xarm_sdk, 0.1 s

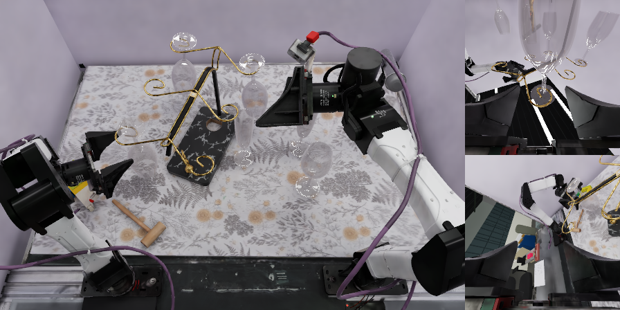R 223 -44 395, 0 100 -4, 58 -3 -81, 91. L 278 293 207, 43 -88 -18, 90 44 -1, 91. Camera -190 3 940, 52 2 -85, 0 -100 -2
right.set_servo_cartesian([222.9, -44.2, 394.9, -92.7, -35.8, 1.4])
right.set_gripper_position(842)
left.set_servo_cartesian([278.0, 293.2, 206.6, -176.2, 79.4, 120.0])
left.set_gripper_position(844)

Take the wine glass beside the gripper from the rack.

right.set_servo_cartesian([219.0, -45.9, 400.6, -92.7, -36.7, 1.7])
right.set_gripper_position(847)
left.set_servo_cartesian([278.0, 293.2, 206.9, -175.9, 79.4, 120.3])
left.set_gripper_position(850)
